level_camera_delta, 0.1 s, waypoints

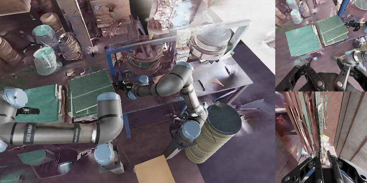R -210 1136 791, -98 6 21, -5 -100 2, 29. L -578 746 340, 2 95 31, 100 0 -4, 88. Camera 1261, 0 85 53, 100 0 0

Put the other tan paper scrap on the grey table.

R544468474493530490499 L500500500500500500499
